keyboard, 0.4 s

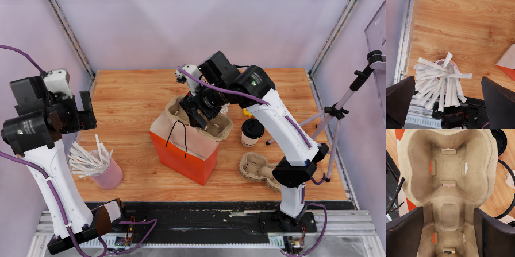R 3 612 418, -58 77 28, 51 7 86, 59. L -343 575 379, -13 70 71, 98 0 17, 85. Camera 945, -2 85 52, 100 2 0

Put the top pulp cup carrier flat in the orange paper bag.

R> f2 i1 l1 x7
